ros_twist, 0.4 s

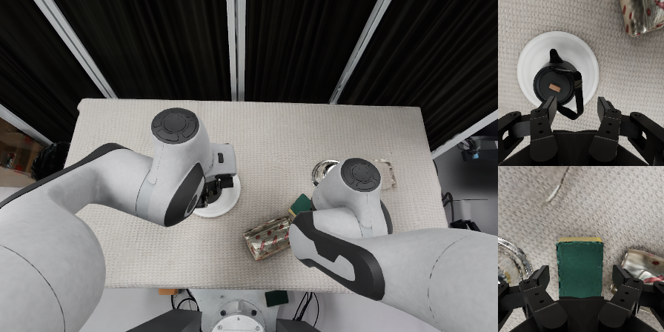R 424 -175 57, 0 0 -100, -78 63 0, 76. L 438 133 148, 0 0 -100, -98 -21 0, 50. Camera 238 19 849, 36 0 -93, 9 -100 3

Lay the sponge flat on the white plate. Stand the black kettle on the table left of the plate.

right_twist: {linear: {x: 0.005, y: 0.002, z: -0.071}, angular: {x: 0.00, y: 0.00, z: 0.00}}
right_gripper: {position: 0.076}
left_twist: {linear: {x: -0.002, y: -0.010, z: -0.077}, angular: {x: 0.00, y: -0.01, z: 0.16}}
left_gripper: {position: 0.035}
